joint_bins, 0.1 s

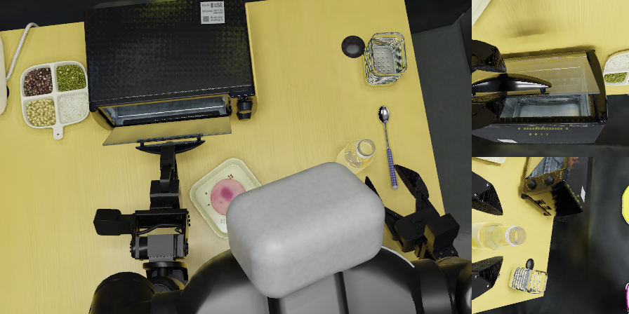R joints 80 -29 -9 -139 -16 -12 -3, 215 -242 212, 88 23 -42, 26 -97 0, 59. L joints 44 24 -20 -140 92 -26 31, 321 180 172, 81 -7 -58, 58 -5 82, 28. Camera 82 71 1339, 18 -2 -98, -12 -99 0

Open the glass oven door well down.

128 128 128 128 128 128 128 165 131 128 128 130 129 128 119 70
